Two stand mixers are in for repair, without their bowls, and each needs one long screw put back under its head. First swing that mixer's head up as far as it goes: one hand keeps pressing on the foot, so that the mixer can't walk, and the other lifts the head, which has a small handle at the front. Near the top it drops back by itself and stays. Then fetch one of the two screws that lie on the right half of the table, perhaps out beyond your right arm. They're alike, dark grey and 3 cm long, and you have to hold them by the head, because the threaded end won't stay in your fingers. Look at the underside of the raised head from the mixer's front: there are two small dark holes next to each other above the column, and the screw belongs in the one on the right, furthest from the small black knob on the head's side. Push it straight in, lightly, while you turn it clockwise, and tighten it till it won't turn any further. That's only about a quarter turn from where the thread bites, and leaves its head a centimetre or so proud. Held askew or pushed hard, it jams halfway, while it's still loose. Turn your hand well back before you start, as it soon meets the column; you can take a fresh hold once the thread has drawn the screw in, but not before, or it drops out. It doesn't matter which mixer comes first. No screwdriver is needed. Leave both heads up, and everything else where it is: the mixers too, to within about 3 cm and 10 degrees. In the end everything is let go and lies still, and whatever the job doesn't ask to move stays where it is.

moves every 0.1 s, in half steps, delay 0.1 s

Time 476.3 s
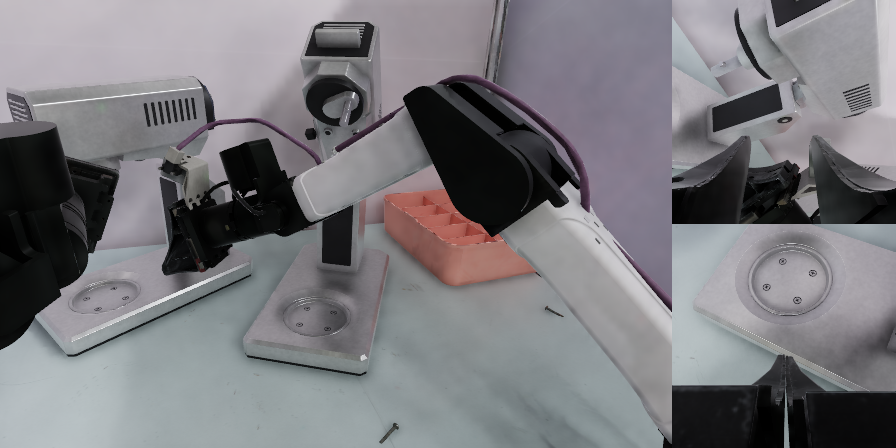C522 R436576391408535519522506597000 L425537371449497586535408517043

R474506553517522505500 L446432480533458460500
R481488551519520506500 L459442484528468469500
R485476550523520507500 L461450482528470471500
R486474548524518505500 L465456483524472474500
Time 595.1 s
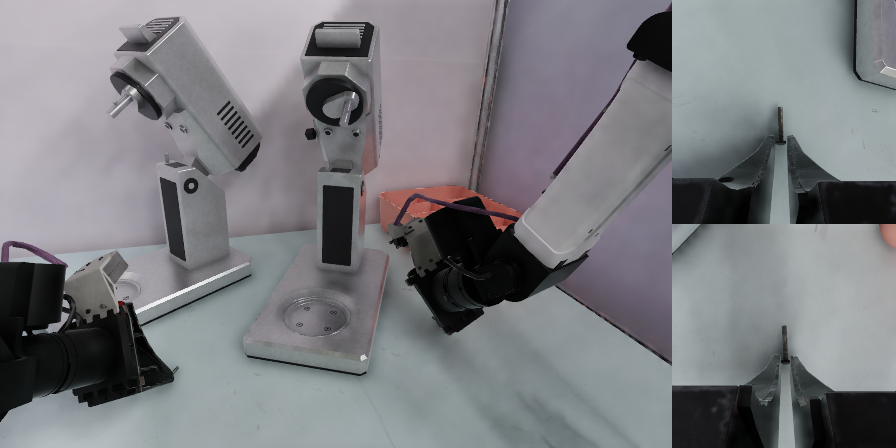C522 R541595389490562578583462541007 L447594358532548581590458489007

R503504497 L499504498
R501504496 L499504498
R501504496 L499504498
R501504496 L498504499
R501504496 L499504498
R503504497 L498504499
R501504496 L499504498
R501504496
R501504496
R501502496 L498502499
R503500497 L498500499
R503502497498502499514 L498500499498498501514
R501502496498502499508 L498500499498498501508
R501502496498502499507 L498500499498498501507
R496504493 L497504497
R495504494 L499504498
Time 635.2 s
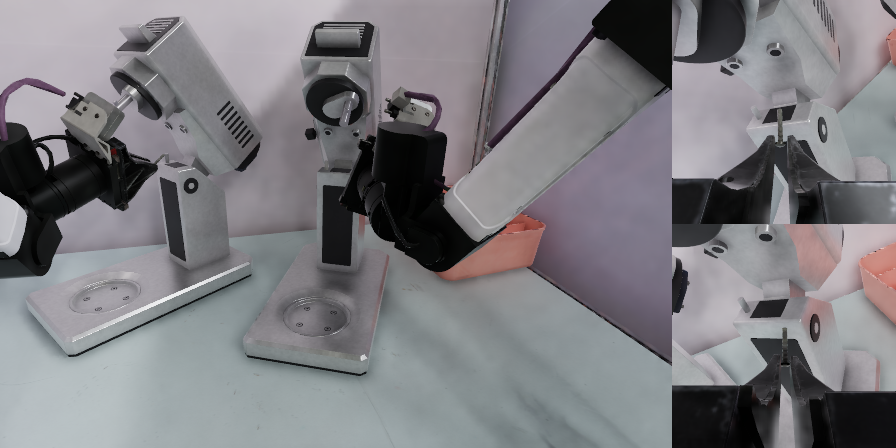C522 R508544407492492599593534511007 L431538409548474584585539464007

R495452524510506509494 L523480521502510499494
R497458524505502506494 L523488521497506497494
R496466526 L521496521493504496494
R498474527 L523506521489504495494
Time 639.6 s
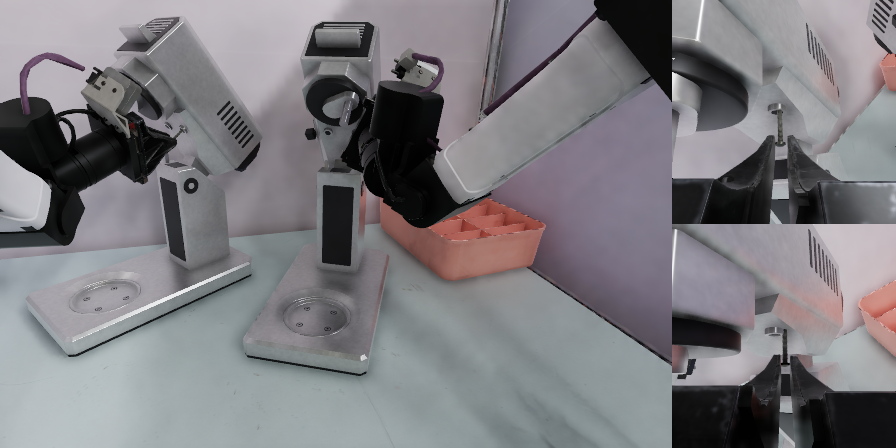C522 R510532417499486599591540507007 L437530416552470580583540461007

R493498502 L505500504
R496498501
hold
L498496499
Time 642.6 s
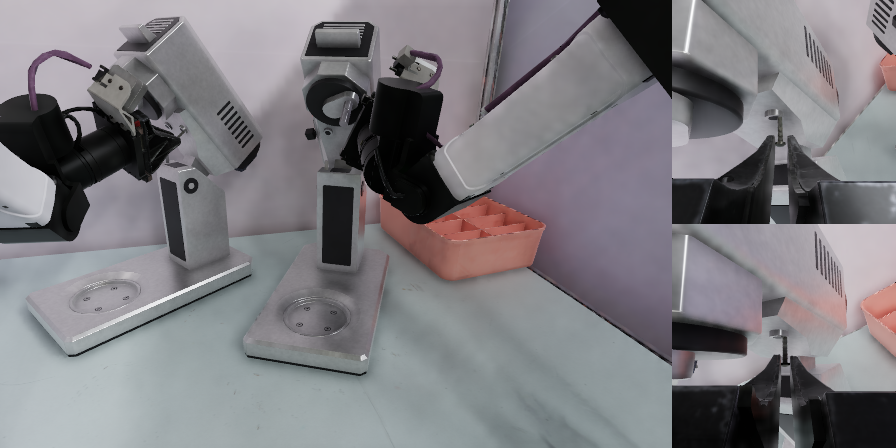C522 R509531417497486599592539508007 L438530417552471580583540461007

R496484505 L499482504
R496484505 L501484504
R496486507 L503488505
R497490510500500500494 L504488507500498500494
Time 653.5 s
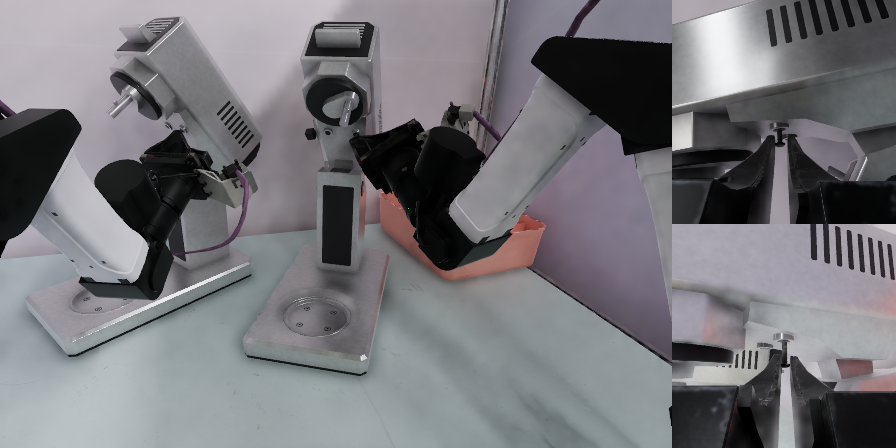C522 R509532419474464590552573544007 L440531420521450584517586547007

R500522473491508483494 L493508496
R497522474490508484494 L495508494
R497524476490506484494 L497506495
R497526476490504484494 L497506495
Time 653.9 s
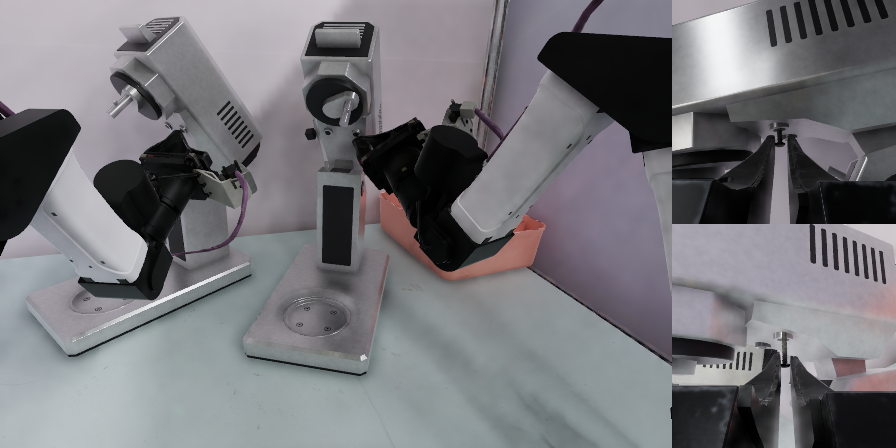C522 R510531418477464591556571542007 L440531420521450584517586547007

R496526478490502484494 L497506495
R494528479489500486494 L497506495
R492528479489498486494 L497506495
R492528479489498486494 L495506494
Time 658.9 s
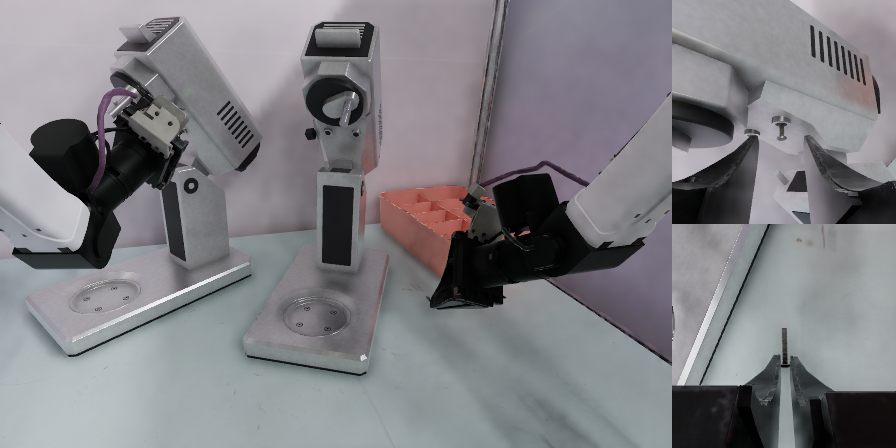C522 R540588390457558569590536525007 L439529417538461584579561493031

R521514494493488488494 L499502518452520479500
R517514499497492491494 L498504514455516482500
R511516503498494493494 L498508512458512485500
R507516504499496496494 L499506510460508488500
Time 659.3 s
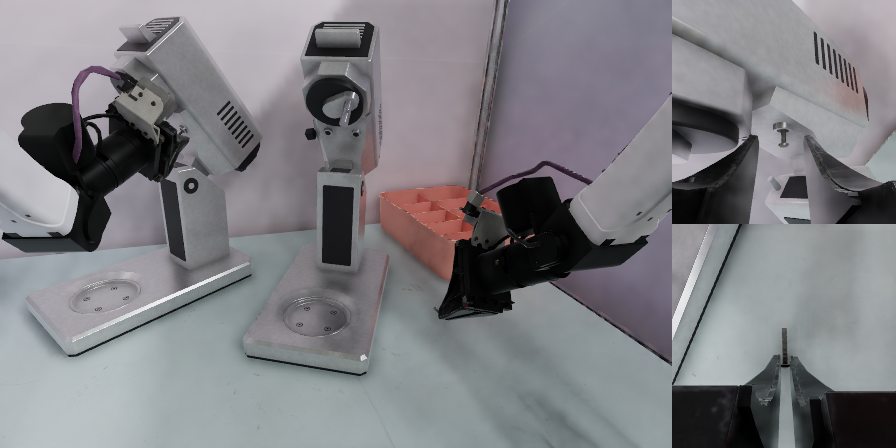C522 R542591388457563565590532528007 L439528418543465583582553480031

R507508506 L499502510465506492500
R505504510 L497498510468502495500
R505502512 L494496507472500496500
R505506512 L494496507472500496500
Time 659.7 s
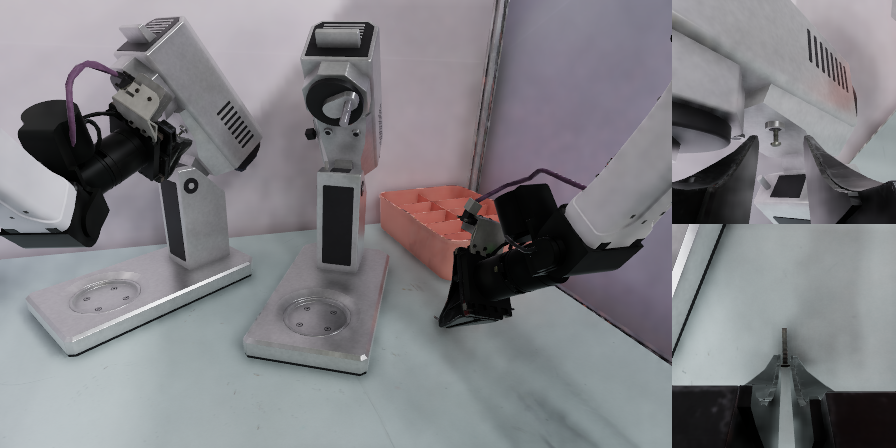C522 R542594388457565563590532528007 L440529419545468583583550475031

R506506508 L492496506474498496500
R507504506 L492498506474498496500
R507504504 L493508508476498497500
R508504502 L491508508482496499500
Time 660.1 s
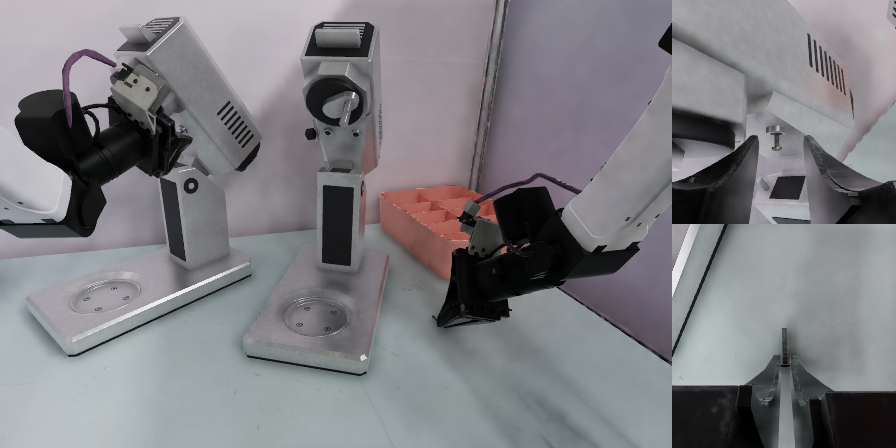C522 R542595389457564564590532529007 L440528419546471584583548471031

R508504500 L489508509485496500500
R509504498 L487510509490494499500
R509504498 L487508509492494500500
R509504498 L487508509494494500500
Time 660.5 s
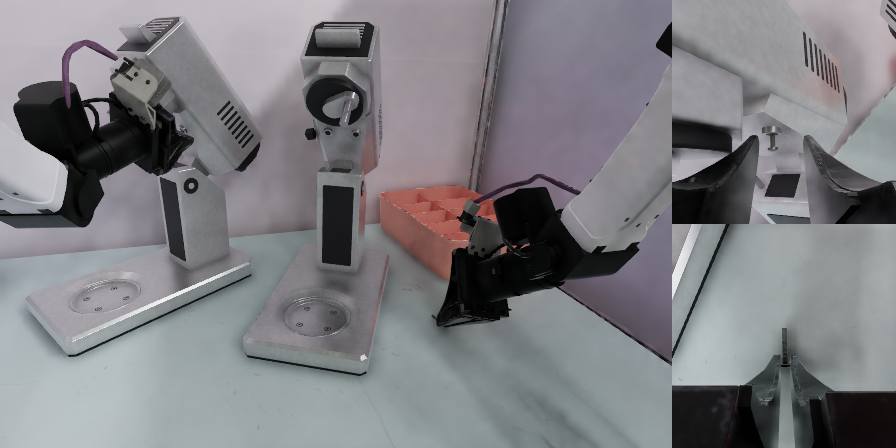C522 R542595389457563564590532529007 L440528419547475585583546468031

R507504498 L487506509494492500500
R505504497 L487506509496492499500
R503504497 L488506507496494499500
R501504496 L488504507498494499500
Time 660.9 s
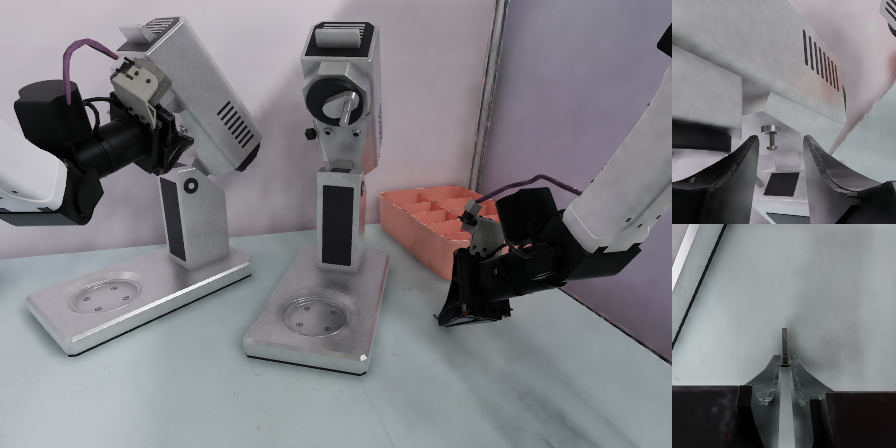C522 R543595389457563565590531530007 L440529419547476585583545467031

R503504497 L488504507498494499500
R503504497 L488504507498494499500
R503504497 L488504507498494499500
R503504497 L488504507498494499500
R501504496 L488504507498494499500
R501504496 L488504507498494499500
R503504497 L488504507498494499500
R501504496 L488504507498494499500
R501504496 L488504507498494499500
R501504496 L488504507498494499500
R501504496 L488504507498494499500
R501504496 L488504507498494499500
R501504496 L488504507498494499500
R501504496 L488504507498494499500
R501504496 L488504507498494499500
R501504496496500499516 L485504508498492499500
R501504496496500499516 L483504507498490499500
R498498501500500500536 L481504509498488499500
R500496506501500498525 L478504510497486497500
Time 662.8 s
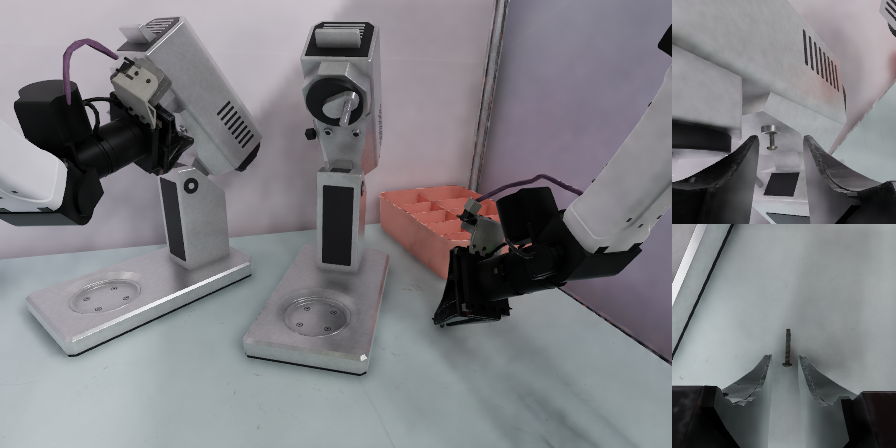C522 R542594389455562564589532531022 L440529419547476585583545467031

R500482515504502499518 L476506512497486497500
R499472518505502497500 L474506511497484497500
R499452516 L474506511497484497500
R499434516 L474506511497484497500
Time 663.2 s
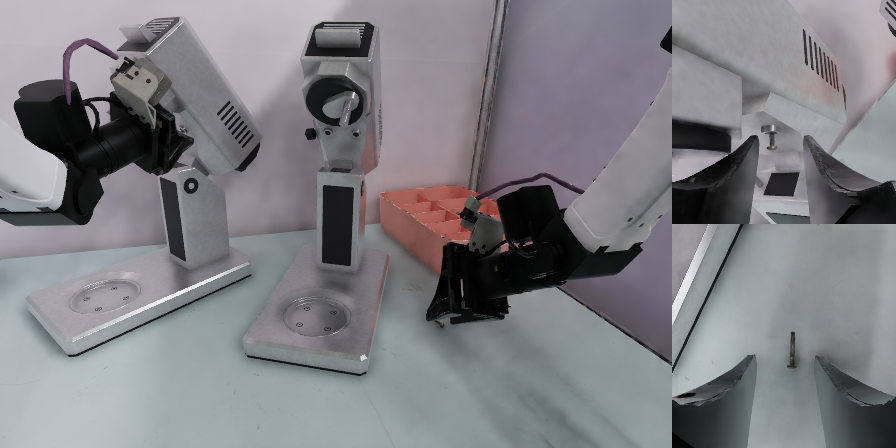C522 R542593389454561564589533532043 L440529419547476585583545467031

R496432520506500500500 L474506511497484497500
R491434529514498496476 L474504511499486498500
R488442534519496493476 L476504510499486498500
R487450530523494480482 L476504510499486498500
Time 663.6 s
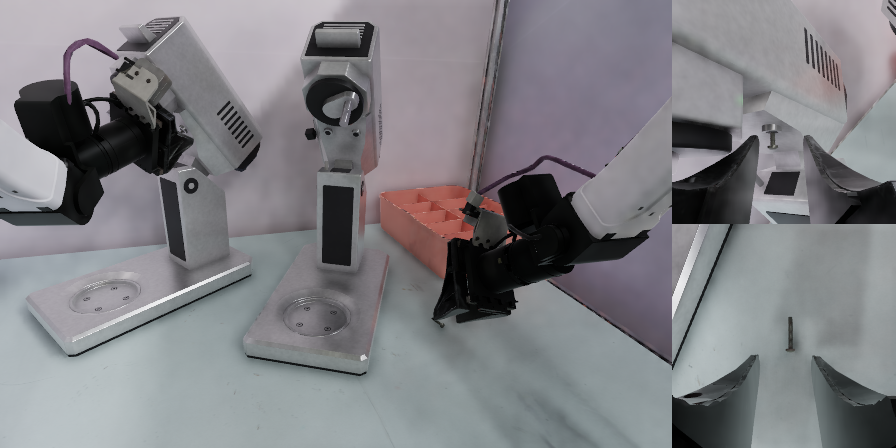C522 R543591387458566562591531529029 L440529419546477585583545467031

R487446530529490471500 L476504510499486498500
R481440530534486462500 L476504510499486498500
R483438530535486458500 L476504510499486498500
R488442532537488455500 L476504510499486498500
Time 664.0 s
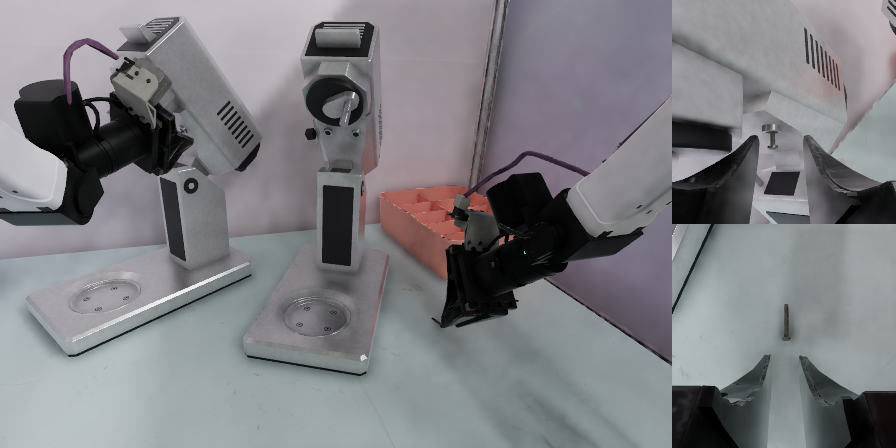C522 R544592385465571562593516534020 L440529419546477585583545467031

R490444533537490455500 L476504510499486498500
R491446537538490455500 L476504510499486498500
R489448538538490457500 L476504510499486498500
R488454540534494469500 L476504510499486498500
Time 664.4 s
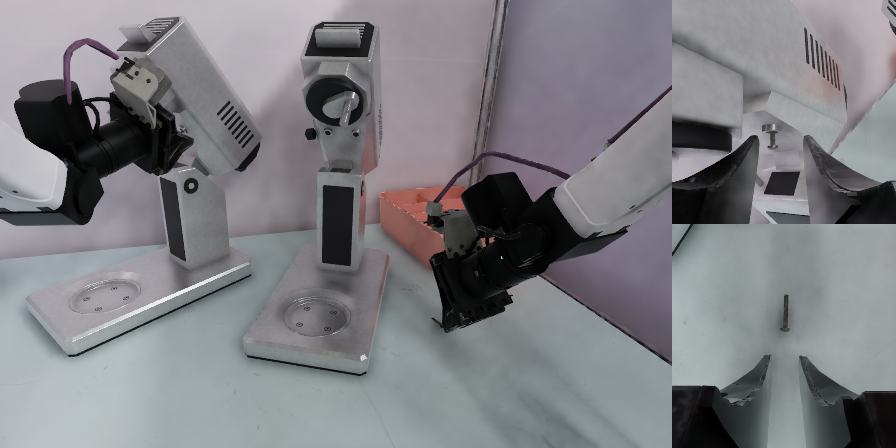C522 R544592383477573565591491541020 L440529419546477585583545467031

R487462542531496480500 L476504510499486498500
R487468542526498489500 L476504510499486498500
R484474541525498495500 L476504510499486498500
R479478535521498500500 L476504510499486498500
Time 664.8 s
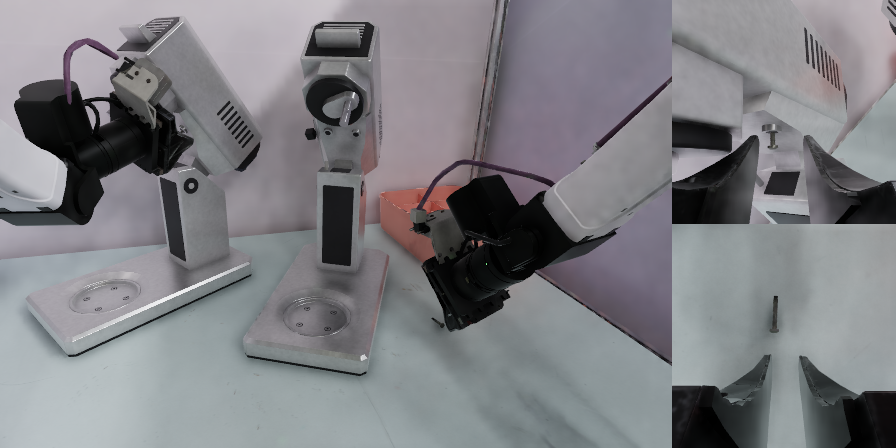C522 R545592384486572568587476543020 L440529419546477585583545467031

R476480532520498504500 L476504510499486498500
R476478530519498506500 L476504510499486498500
R475474528519498508500 L476504510499486498500
R474468530519498508500 L476504510499486498500
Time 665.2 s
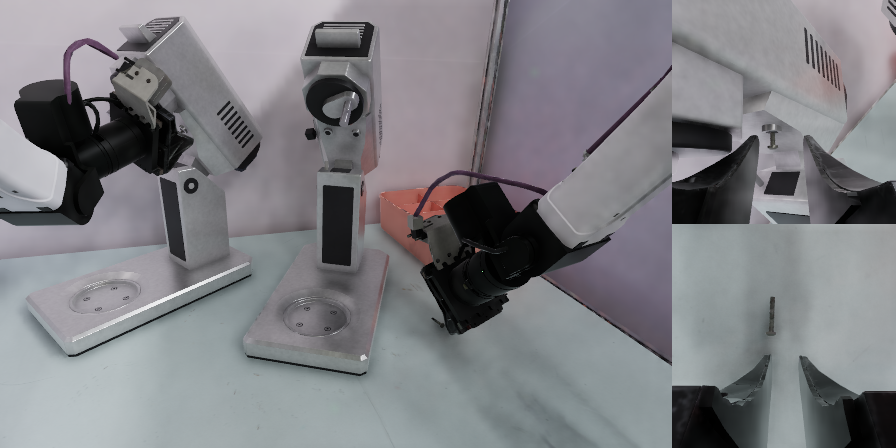C522 R546594385487571569586473543020 L440529419546477585583545467031

R472466529519498508500 L476504510499486498500
R472466529519498508500 L476504510499486498500
R472466529517498507500 L476504510499486498500
R477468527515498506500 L476504510499486498500
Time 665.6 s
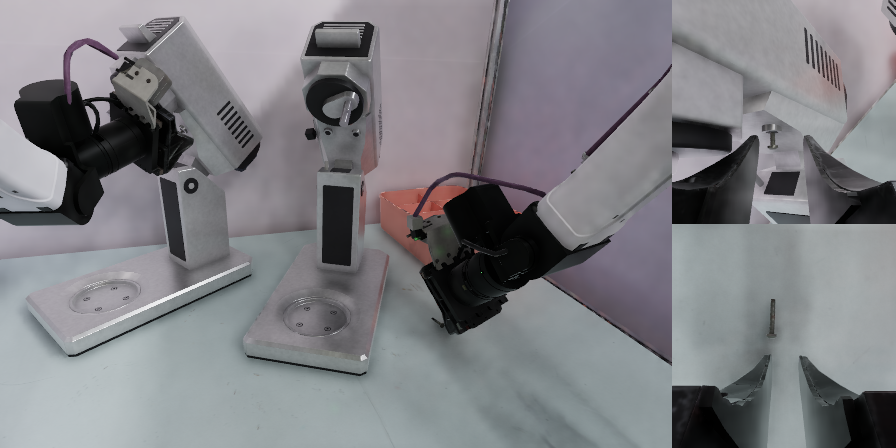C522 R545594385487570570586473543020 L440529419546477585583545467031

R484474525513500506500 L476504510499486498500
R488478519509500505500 L476504510499486498500
R491482516507500504500 L476504510499486498500
R493486510 L476504510499486498500
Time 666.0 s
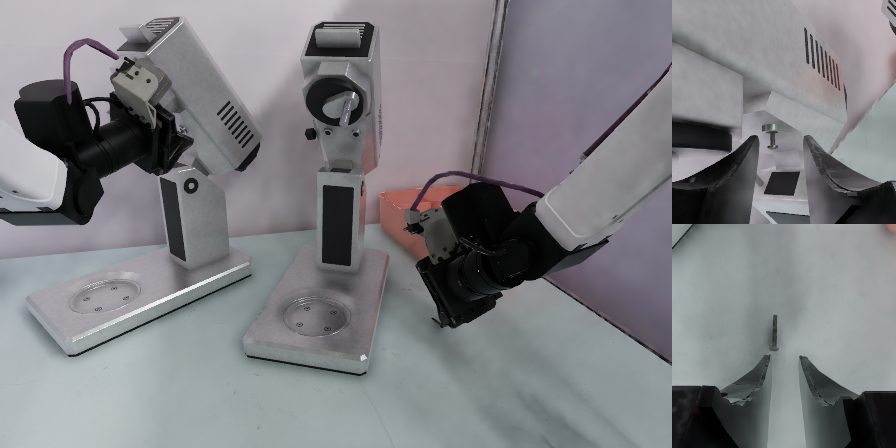C522 R543592387485566573586473542020 L440529419546477585583545467031

R493490508 L476504510499486498500
R497494503 L476504510499486498500
L476504510499486498500
L476504510499486498500
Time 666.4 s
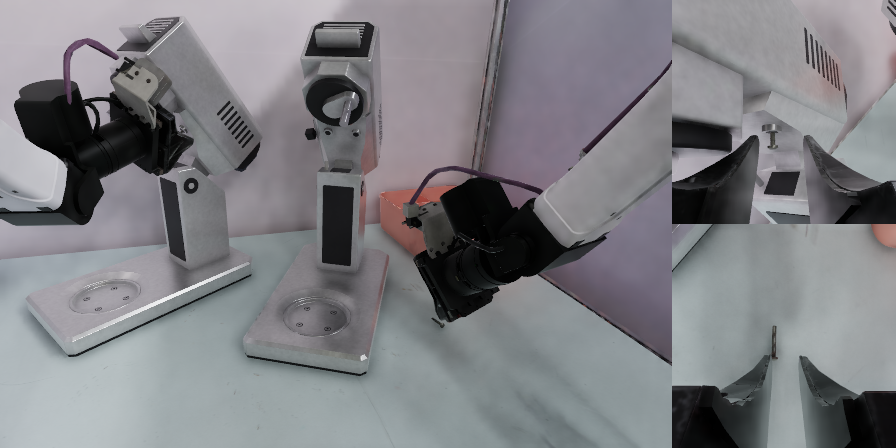C522 R542590389484565575587473542020 L440529419546477585583545467031

L476504510499486498500
L476504510499486498500
L476504510499486498500
L476504510499486498500
R501504498 L474504511499484498500
R499506498 L472504510499484498500
R497510497498502499500 L469504512499482496500
R495514496498504499500 L467504513499480496500
R495520496 L465504513499480496500
R496526499498506499500 L462504514499478496500
R499526502499506502500 L463504512499480496500
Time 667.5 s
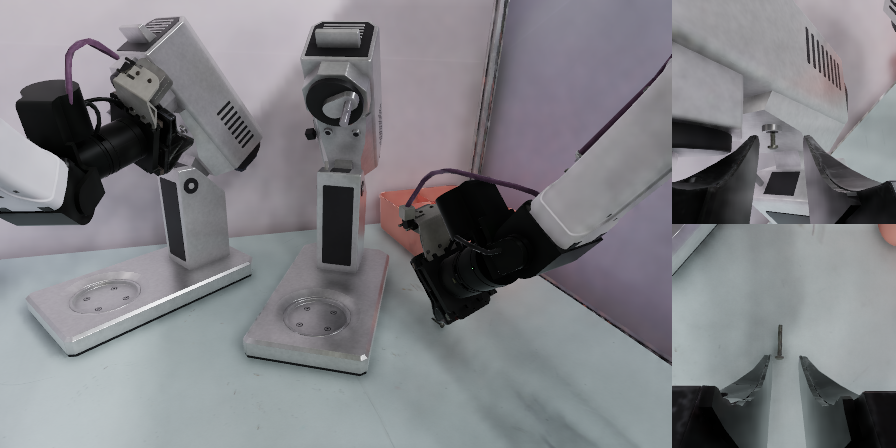C522 R541591388485565574586472542020 L440529419545477586584545468031

R501524504501506502500 L463502512499480496500
R501518502501506502495 L463502512499480496500
R502516501501504502495 L468500509501484498500
R505516497 L475498507502488499500
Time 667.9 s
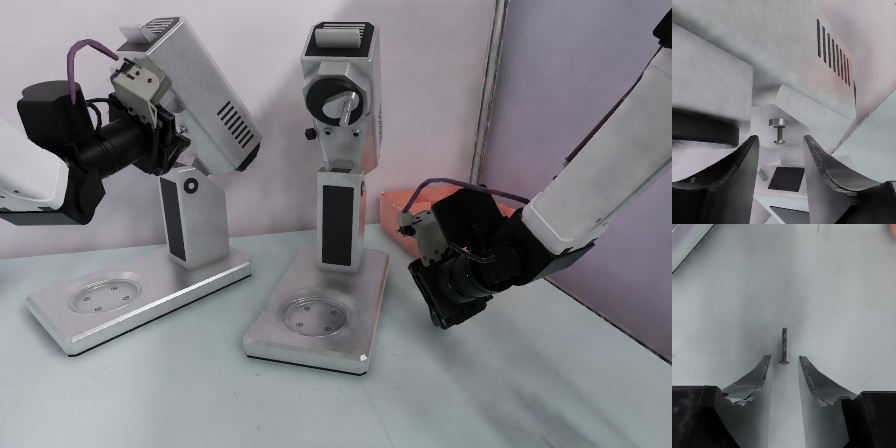C522 R541593389485565575587472541017 L438530420541477589586543472031

R505514497 L489498503
R506516495 L489498503
R506518493 L489498503
R507518492 L489498501
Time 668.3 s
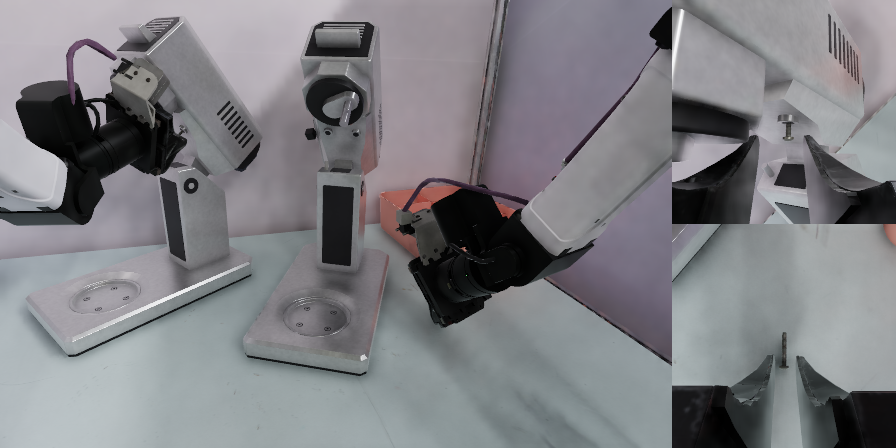C522 R540593389485564575587472541015 L437530420539477589586542473031

R507516492 L489498503
R507512492 L491498503
R506508493 L491498502
R505504497 L491498502
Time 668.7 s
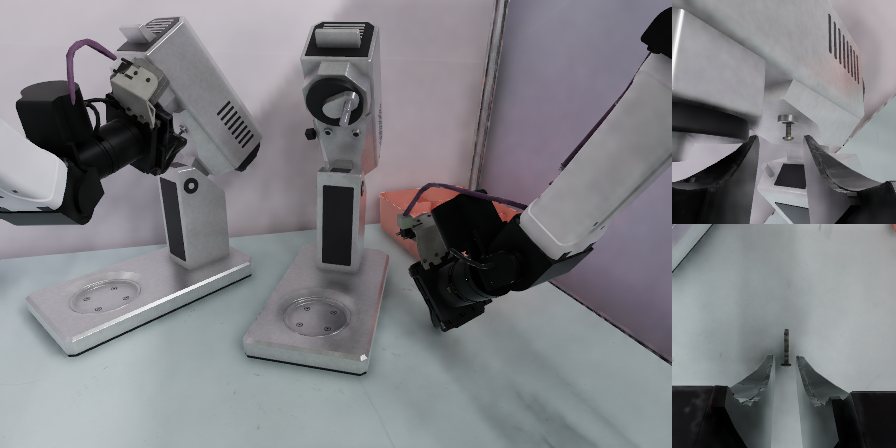C522 R541594389485565575587473540015 L437530420539477589586542473031

R503504497 L489498503
R503504497 L489498503
R503504497 L491498502
R503504497 L489498501
R503504497 L489498501
R503504497 L491498502
R503504497 L491498502
R503504497 L491498502
R503504497 L489498503
R503504497 L489498503
R503504497 L491498502
R503504497 L489498501
R503504497 L489498501
R503504497 L489498503
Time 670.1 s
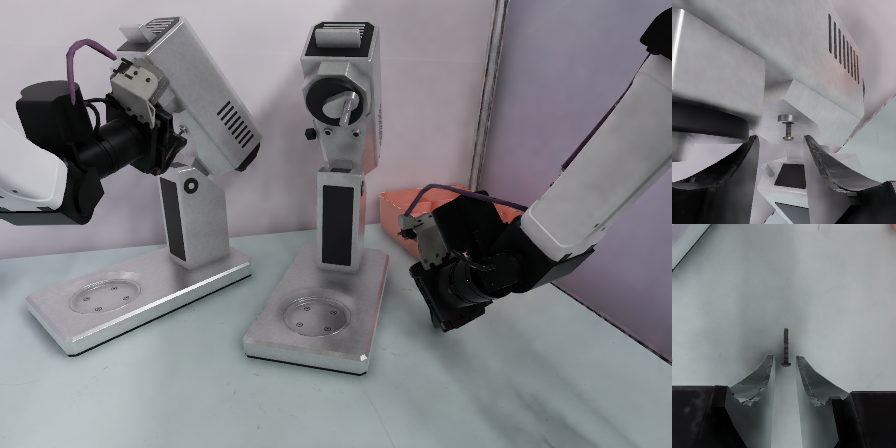C522 R541594389485564575588473540015 L437530420539477589586543473031

R503504497 L489498501
R503504497 L489498501
R503504497 L491498502
R501504496 L494498500502500501500
R501504496 L498496499503502503500
R501502496 L503494497503506503500
R502502499 L505494497503508505500
R503504497 L506494495505510506500
R502504499 L506494495505510506500
R501502498 L507494496505510506500
R501502498 L506494495503510505500
L506494495505510506500
L505494497503508503500
L503494497503506503500
L502494499
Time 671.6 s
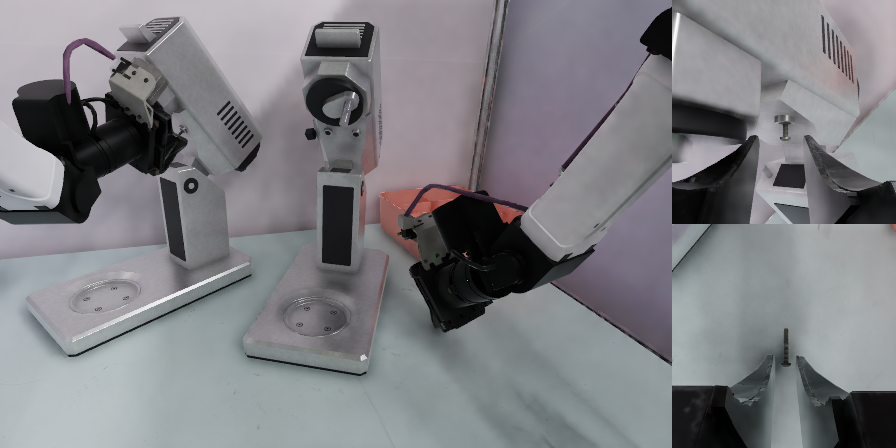C522 R541594389485564575588473540015 L437530420543478588585544470031

L502494501
L500494500
L499494502
L499494502
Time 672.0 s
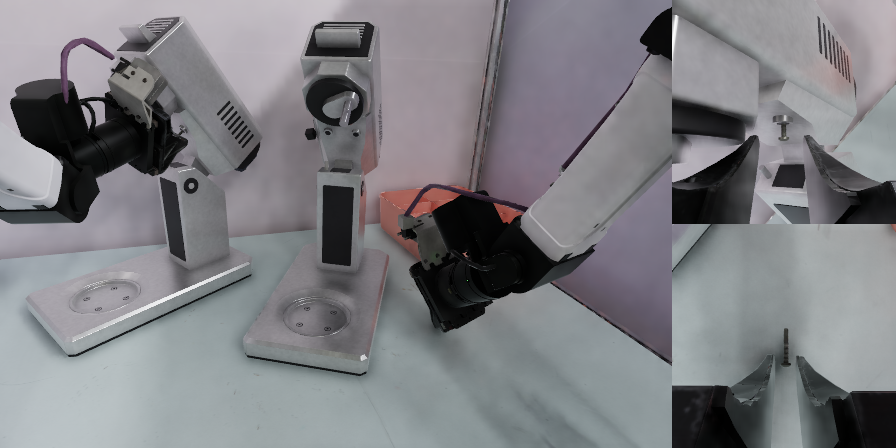C522 R541594389485564575588473540015 L438530420544478587584544469031

L499494502
L499494502
L502494501
L502492501
L504492501504500501500
L504490499
L504490501
L504490501
L504490501
L504490499
L504490501
L504490501
L504490501
L504490499
L502492499
L502494499
L499500498
L497504495
L494506492
L493510489
L491512487
L488516484
L488514484
L491514483
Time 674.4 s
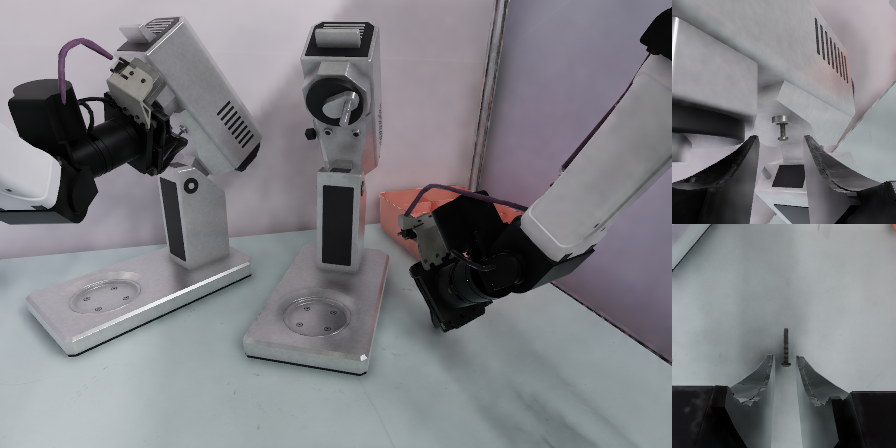C522 R541594389485564575588473540015 L438529419545478586583545468030

L489516486
L489518486
L491518489
L491518489
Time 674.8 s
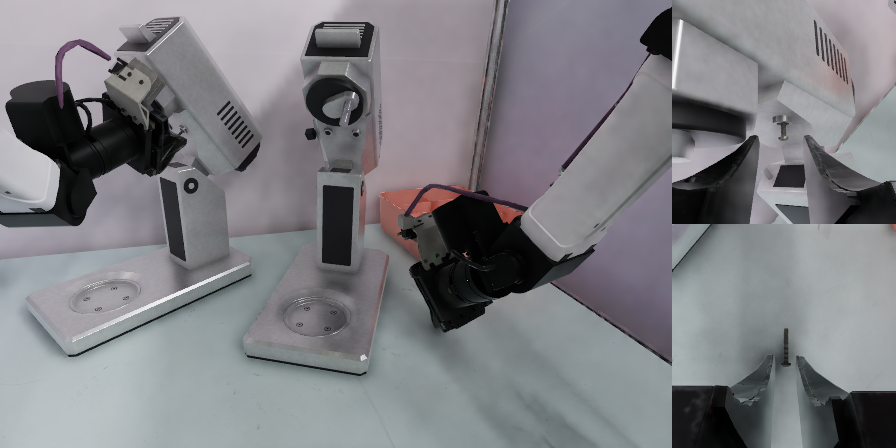C522 R541594389485564575588473540015 L438529419546476586583546469030

L492520491497496497500
L493522494493496496500
L494522498490496497500
L496524501487498496500
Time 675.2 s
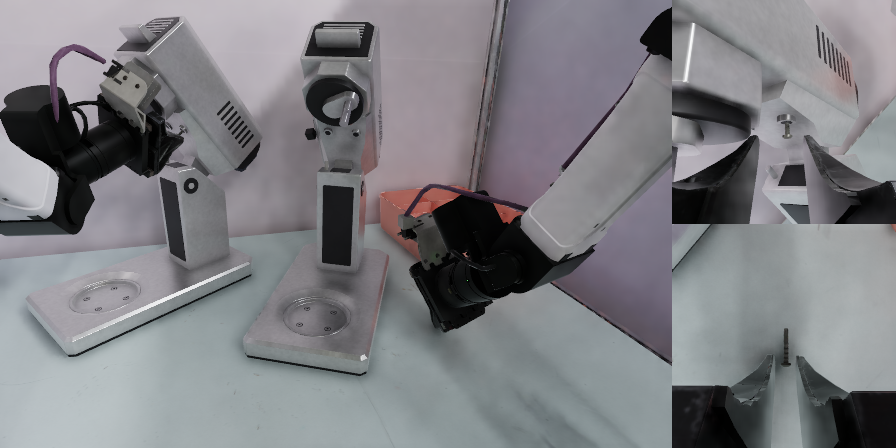C522 R541594389485564575588473540015 L437528417545472585583548472031

L498526501487498496500
L497526503487498496500
L497524503489498497500
L498524506489498497500
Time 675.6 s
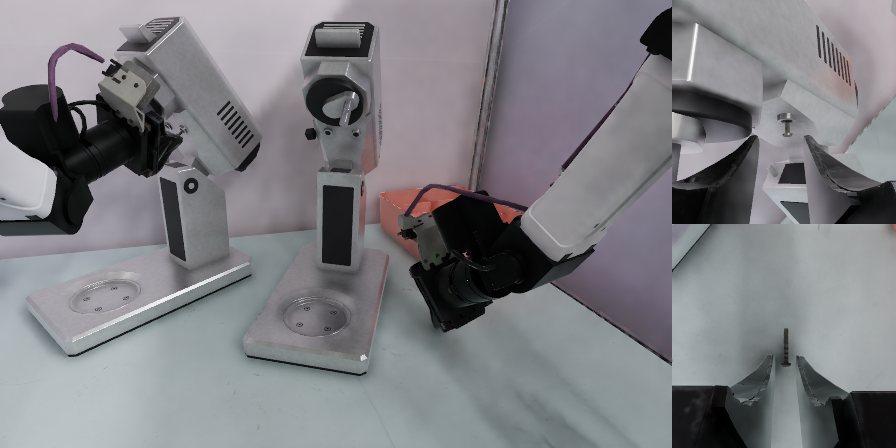C522 R541594389485564575588473540015 L437528417545473585583547472031

L498524506490498497500
L498522506490498497500
L498522506492498498500
L500520506492500498500
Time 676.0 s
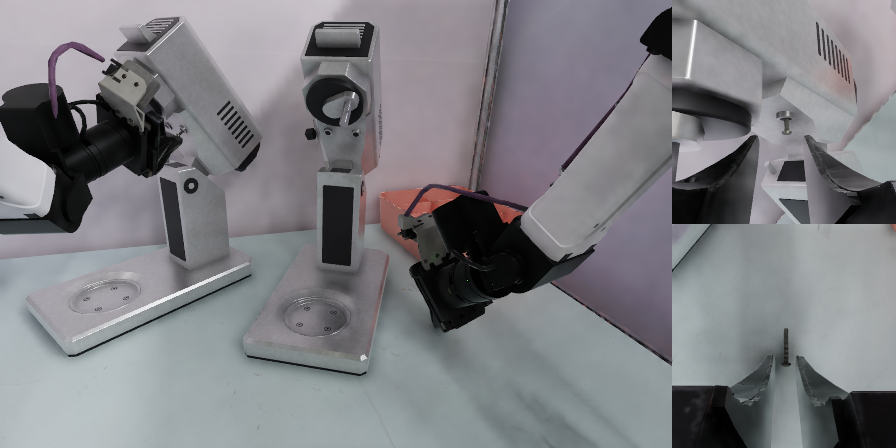C522 R541594389485564575588473540015 L437529417544474586584547471031

L502516507
L505512510
L509510513
L509508517496500499500
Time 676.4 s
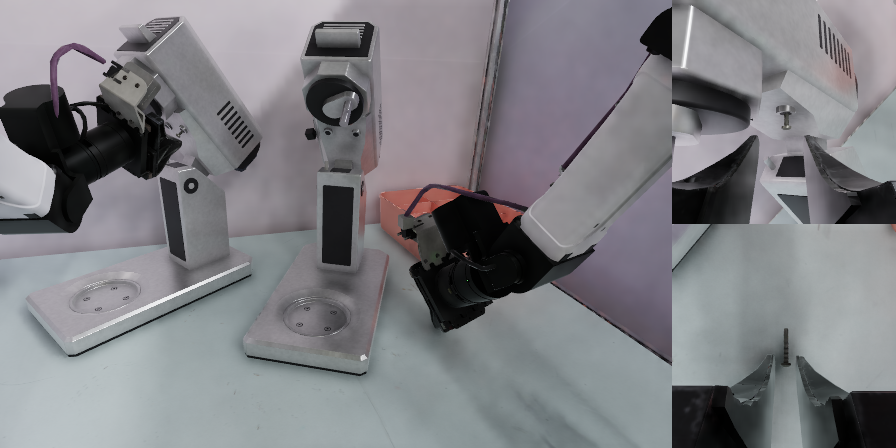C522 R541594389485564575588473540015 L436530417543476587584546471031

L513506519
L515504521
L517502520
L515500519
